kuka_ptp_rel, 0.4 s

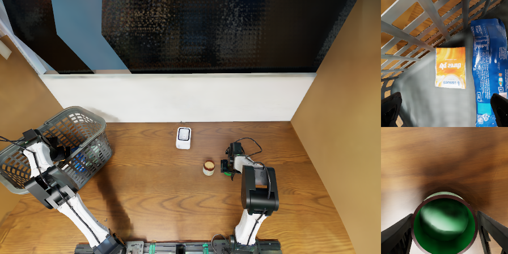R joints -5 108 58 -22 -1 1, 379 -282 25, 31 -2 -95, -8 -100 0, 67. L joints 44 138 130 -59 -1 22, 397 645 133, 27 29 -92, 41 -90 -17, 97. Camera -49 -47 916, 64 -1 -77, -2 -100 0

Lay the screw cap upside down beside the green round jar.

R: GRIP(97.2)
L: PTP_REL {A1 0.28, A2 2.29, A3 -3.99, A4 6.40, A5 0.21, A6 0.22}
L: GRIP(71.6)
